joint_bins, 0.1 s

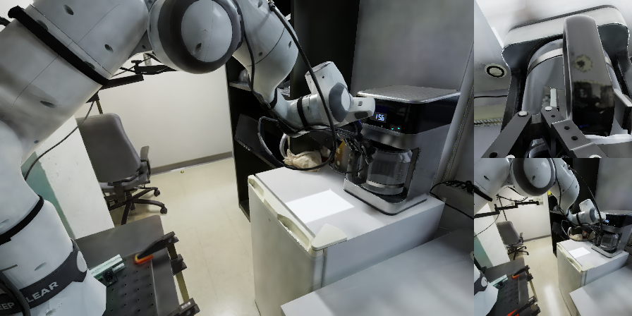R joints 4 55 5 -76 -36 157 48, 848 109 164, 52 -10 -85, 21 98 1, 55. Camera 216 -391 510, 32 85 -41, 92 -39 -8

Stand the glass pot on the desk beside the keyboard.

129 128 127 128 129 127 128 160
